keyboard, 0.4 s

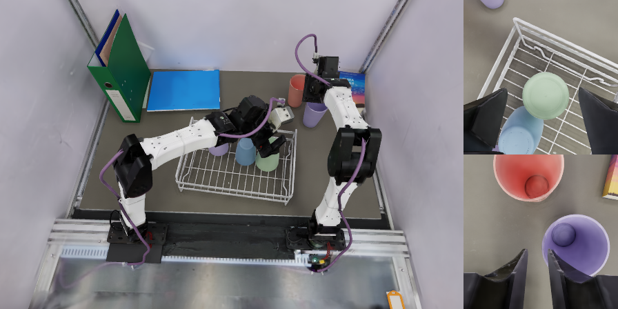R 288 810 679, -2 75 67, 100 8 -6, 25. L 133 769 468, 76 59 26, 31 1 -95, 85. Camera 970, 0 88 47, 100 0 0

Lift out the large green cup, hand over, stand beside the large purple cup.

L> f21 s1
